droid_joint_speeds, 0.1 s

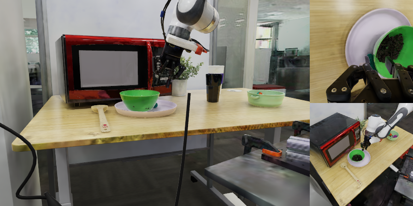R joints -37 31 46 -125 -15 156 34, 586 136 108, 11 28 -95, 33 90 30, 39. Camera -178 673 219, 82 -54 -20, -55 -84 0

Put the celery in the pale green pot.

[0.01, -0.01, -0.01, 0.00, 0.04, 0.00, -0.02, 0.54]
